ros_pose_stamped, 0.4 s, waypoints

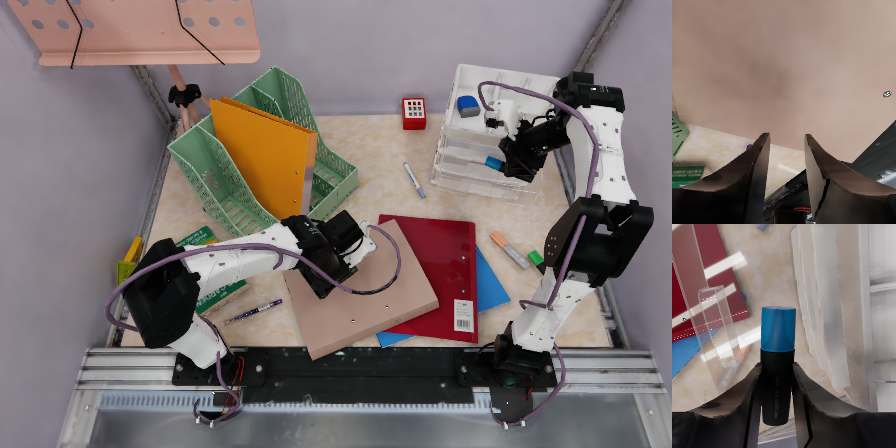R 391 -327 205, 29 47 -83, 89 -44 6, 26. L 164 82 76, 13 -17 -98, -81 -59 0, 30. Camera -169 13 937, 50 4 -87, 1 -100 -4
right_pose: {position: {x: 0.3906, y: -0.3273, z: 0.2048}, orientation: {x: -0.808, y: -0.513, z: -0.261, w: 0.128}}
right_gripper: {position: 0.0264}
left_pose: {position: {x: 0.1645, y: 0.0815, z: 0.0758}, orientation: {x: 0.885, y: -0.453, z: 0.096, w: 0.048}}
left_gripper: {position: 0.0298}

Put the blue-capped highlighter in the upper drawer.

right_pose: {position: {x: 0.3984, y: -0.3328, z: 0.1788}, orientation: {x: -0.808, y: -0.516, z: -0.248, w: 0.138}}
right_gripper: {position: 0.0120}
left_pose: {position: {x: 0.1644, y: 0.0816, z: 0.0755}, orientation: {x: 0.885, y: -0.453, z: 0.095, w: 0.047}}
left_gripper: {position: 0.0295}
